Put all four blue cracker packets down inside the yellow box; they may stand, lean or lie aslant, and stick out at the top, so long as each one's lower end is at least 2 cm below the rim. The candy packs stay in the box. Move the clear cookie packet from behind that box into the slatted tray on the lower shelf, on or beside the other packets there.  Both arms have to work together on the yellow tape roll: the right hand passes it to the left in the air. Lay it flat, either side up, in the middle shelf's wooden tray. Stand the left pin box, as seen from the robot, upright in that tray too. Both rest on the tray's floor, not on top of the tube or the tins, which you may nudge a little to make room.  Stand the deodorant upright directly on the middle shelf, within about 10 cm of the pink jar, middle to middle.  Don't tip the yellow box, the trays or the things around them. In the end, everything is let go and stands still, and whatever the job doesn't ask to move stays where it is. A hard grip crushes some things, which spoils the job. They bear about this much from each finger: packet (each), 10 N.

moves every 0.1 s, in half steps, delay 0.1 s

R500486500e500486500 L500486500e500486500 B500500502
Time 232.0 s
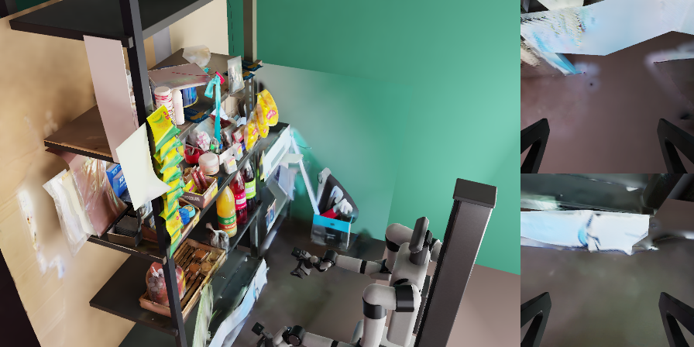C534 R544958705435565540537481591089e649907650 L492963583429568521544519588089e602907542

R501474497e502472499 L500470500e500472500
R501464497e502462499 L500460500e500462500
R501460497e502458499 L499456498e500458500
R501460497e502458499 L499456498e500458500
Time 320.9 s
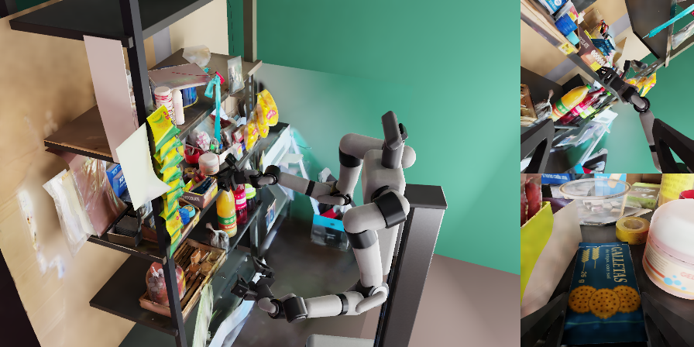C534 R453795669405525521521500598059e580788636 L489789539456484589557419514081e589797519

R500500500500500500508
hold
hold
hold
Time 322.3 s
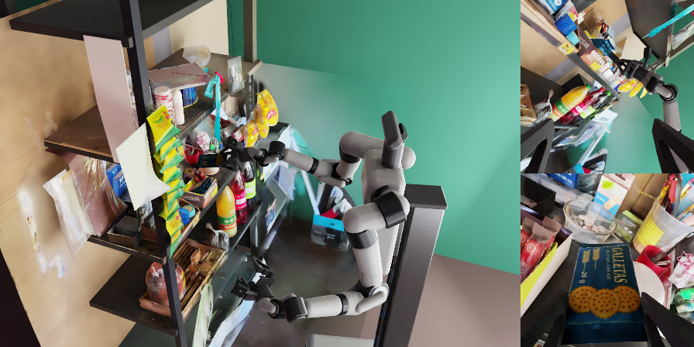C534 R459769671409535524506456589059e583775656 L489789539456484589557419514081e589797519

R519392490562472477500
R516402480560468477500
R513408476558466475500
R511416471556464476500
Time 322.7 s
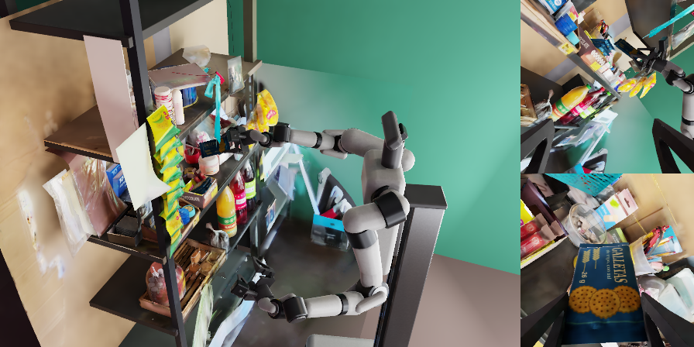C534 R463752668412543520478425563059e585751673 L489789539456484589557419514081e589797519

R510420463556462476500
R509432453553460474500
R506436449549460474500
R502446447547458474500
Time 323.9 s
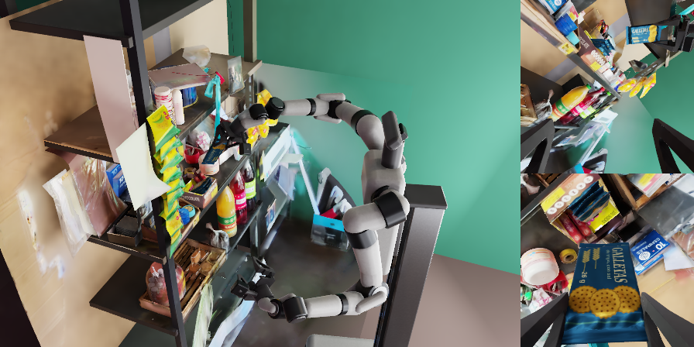C534 R464737637439578513434459438059e574715671 L489789539456484589557419514081e589797519

R489494459550460478500
R490494467546464483500
R493494473543466485500
R494492485533476490500e480460468
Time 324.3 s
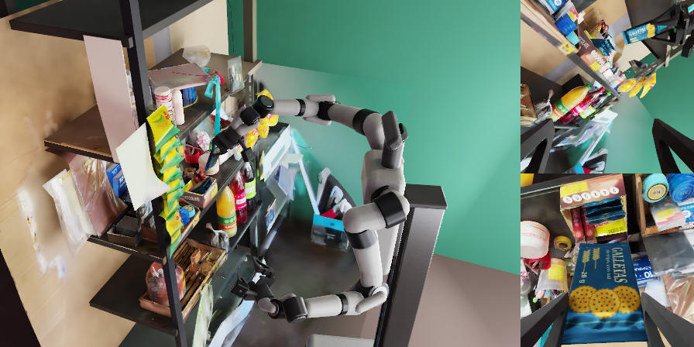C534 R462739631447581524451494413059e564712664 L489789539456484589557419514081e589797519

R495488491524486495500e491456475
R495480493510492501500
R495478494
R498488496
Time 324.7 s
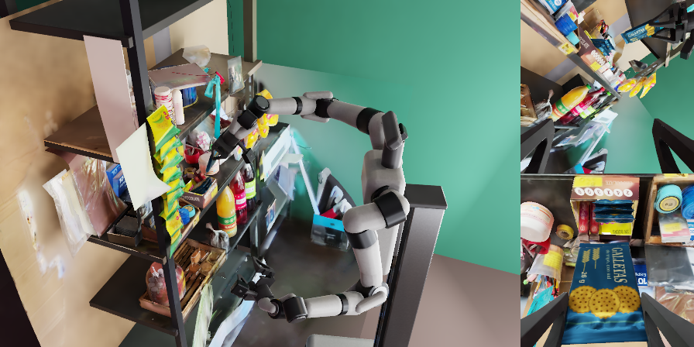C534 R462740630449580531459508409059e562707660 L489789539456484589557419514081e589797519

R500490496
R500490496
R500492496
R500492498
R500494498
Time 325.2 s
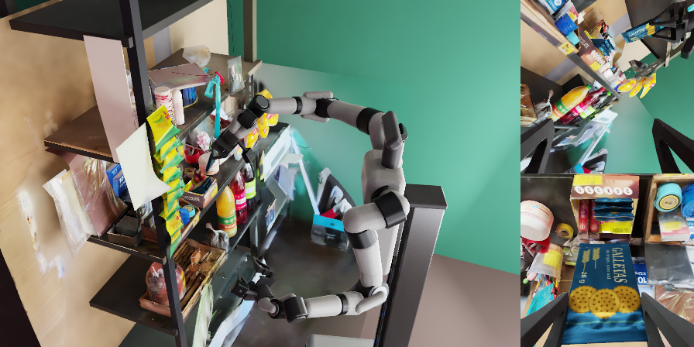C534 R461739630448580531459508409059e562707660 L489789539456484589557419514081e589797519

R500496498
hold
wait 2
R479506506498500498500
R457516511498498496500
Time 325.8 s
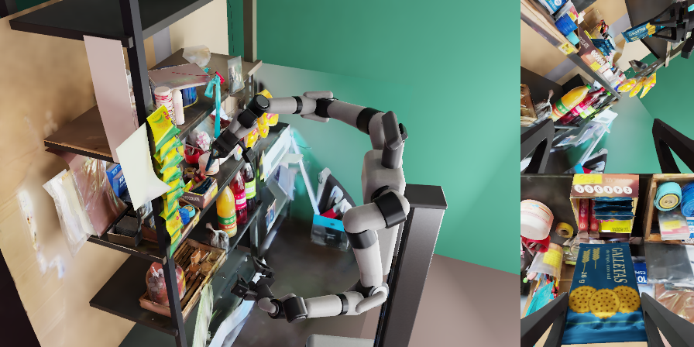C534 R461739629448580530459508409059e561707659 L489789539456484589557419514081e589797519

R442528519495500493500
R439534513495498491500
R451544508495498494500e461512456
R464550502e472514467
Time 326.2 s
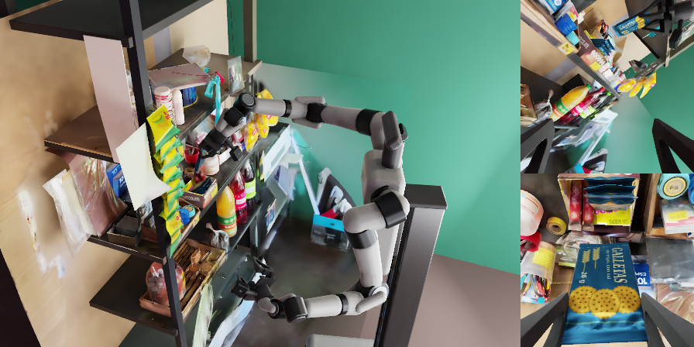C534 R449742634451582528460507409059e553709652 L489789539456484589557419514081e589797519

R472552505
R475556509
R477560509
R477558509
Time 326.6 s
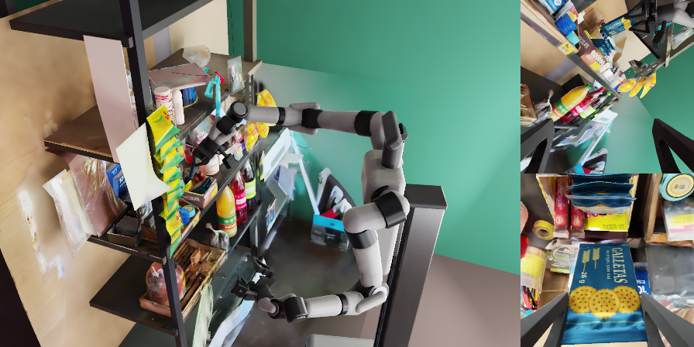C534 R443752635450582527461506408059e549713647 L489789539456484589557419514081e589797519

R482548502
R489540495
R493534495
R496532498
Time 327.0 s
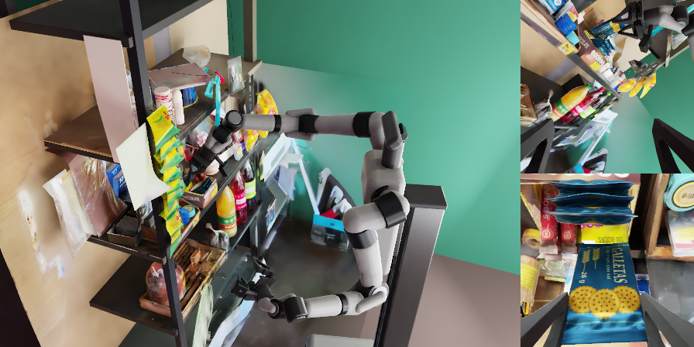C534 R440760635451583527461507408059e546717644 L489789539456484589557419514081e589797519

R496532504
R499538506
R503534506
R507532505499502494500
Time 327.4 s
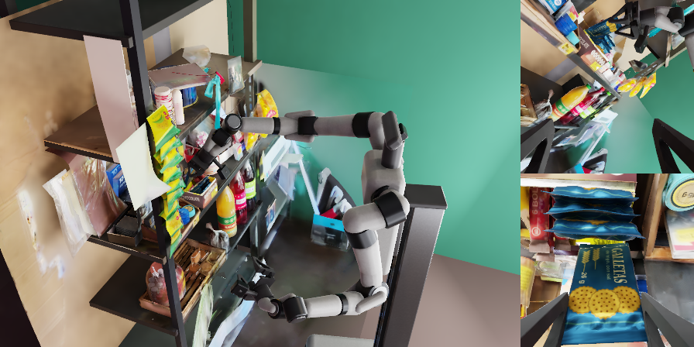C534 R438762635449582527461506408059e546718643 L489789539456484589557419514081e589797519

R509530507499502494500
R509528507501502494500
R509528507
R509528509
R509528507
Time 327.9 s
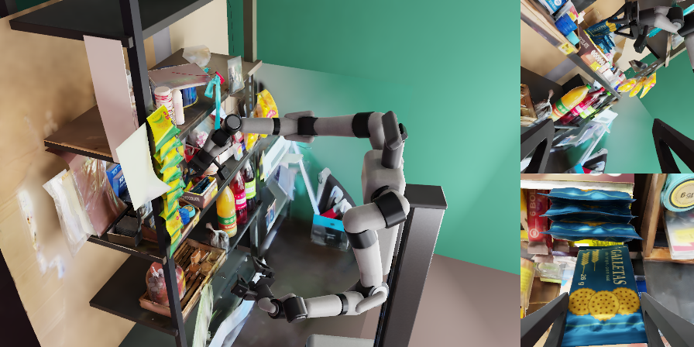C534 R438763635449582526461505408058e546719643 L489789539456484589557419514081e589797519

R507526507
R507524507
R507522507
R507518505
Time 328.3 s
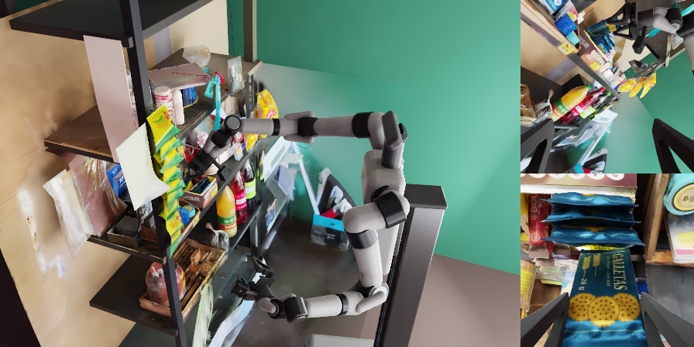C534 R438764635450582527461506408058e545719643 L489789539456484589557419514081e589797519

R504506504
hold
R498492500
R498492498
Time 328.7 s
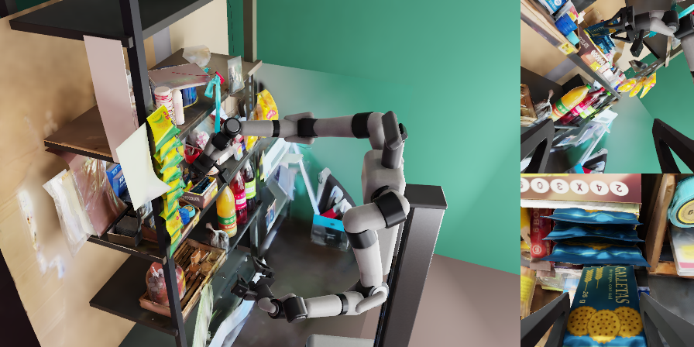C534 R439767636452583527461507408057e545720643 L489789539456484589557419514081e589797519

R498492500
R498492500
R498494500
R500496500
hold
R504492500
R510484499
R516478498499502492500
R516476502500506486500
R512468501500508486500
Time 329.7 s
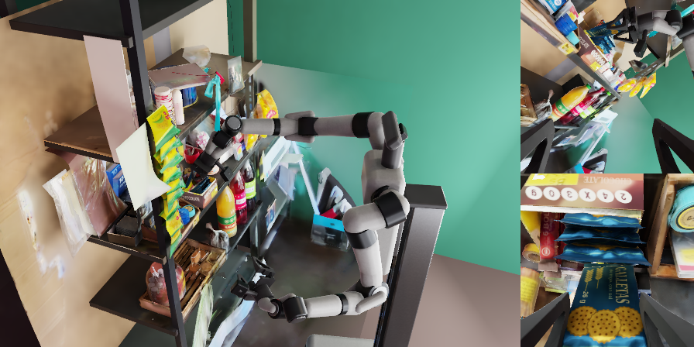C534 R442766636456585528460509409057e546718643 L489789539456484589557419514081e589797519

R511466489499504488500
R507478487499502492500
R501490494
R499498494
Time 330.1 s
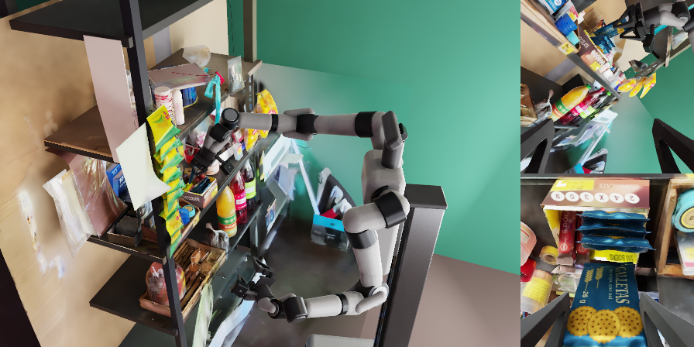C534 R444761636464588530457513410057e544714639 L489789539456484589557419514081e589797519

hold
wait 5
R496508500
R494518503
R492524501
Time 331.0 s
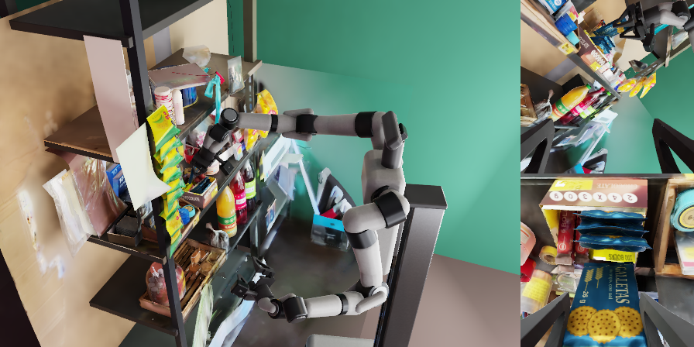C534 R444761636464588530457513411057e544714638 L489789539456484589557419514081e589797519

R492530499
R494528499
R494522497
R492520499
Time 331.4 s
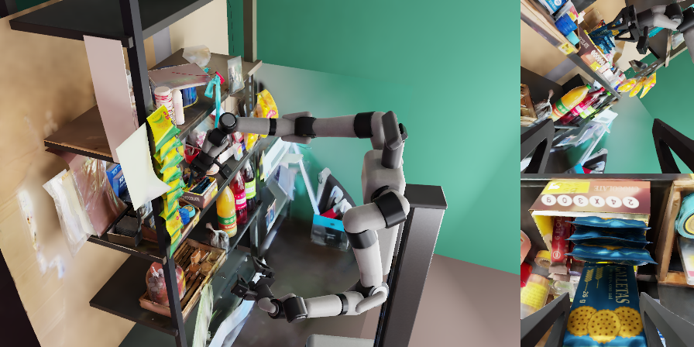C534 R442766637464588530457513411057e542716636 L489789539456484589557419514081e589797519

R492520499
R495514494
R497506494
R498500496
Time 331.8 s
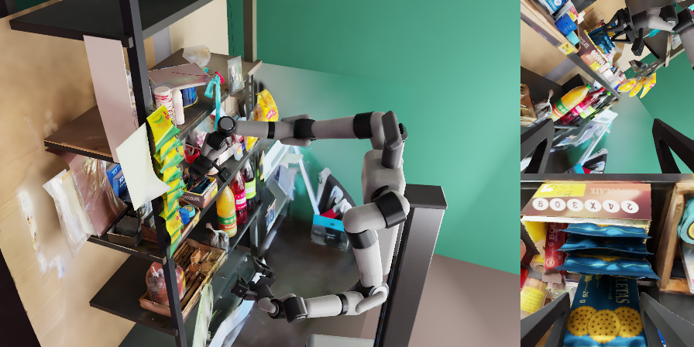C534 R441769637464588530457513411057e541717634 L489789539456484589557419514081e589797519

hold
hold
R498498498498498502525
R500498500498498502525
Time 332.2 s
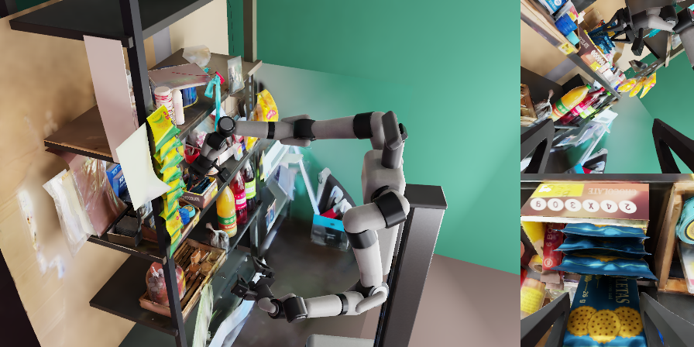C534 R441770636464588529457512410062e541717634 L489789539456484589557419514081e589797519

R500500502500500500514
hold
hold
R499498492
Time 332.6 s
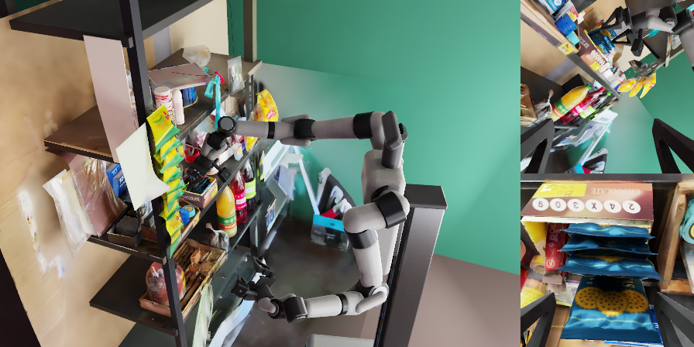C534 R441770637464588530457512411081e541717634 L489789539456484589557419514081e589797519

R511478489
R522456483
R529442491496508502500
R527430491491516507500
